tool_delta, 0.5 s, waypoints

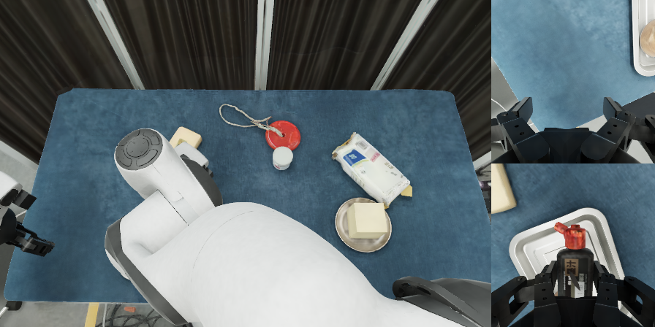R -156 757 191, 0 100 -1, 76 0 -65, 41. L -455 709 117, 0 100 0, 88 0 -47, 85. Camera 859, -1 93 37, 100 1 0

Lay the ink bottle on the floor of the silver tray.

R494510528500500513460 L500500500500500500501
